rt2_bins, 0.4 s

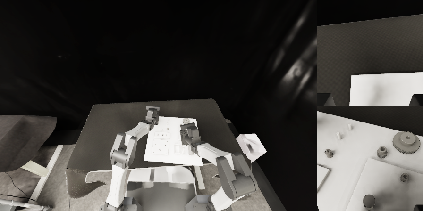R 398 -160 33, 75 17 -64, 22 -98 0, 37. L 564 58 48, 81 -14 -56, -17 -99 0, 31. Camera -58 20 865, 70 0 -72, -2 -100 -2

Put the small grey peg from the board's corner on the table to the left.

0 129 128 122 128 128 128 124 128 127 122 128 128 128 149
